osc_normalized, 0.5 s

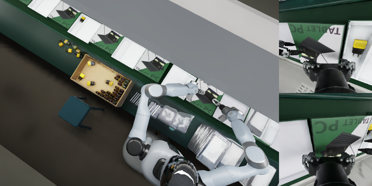R 661 -229 45, 44 32 -84, 3 93 37, 103. L 667 -50 62, 41 -36 -84, 4 92 -38, 103. Camera 137 264 1368, 17 10 -98, 53 -85 0

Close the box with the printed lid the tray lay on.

[0.000, 0.000, 0.000, 0.000, 0.000, 0.000, -0.99, 0.003, 0.000, -0.075, 0.000, 0.000, 0.000, -1.00]
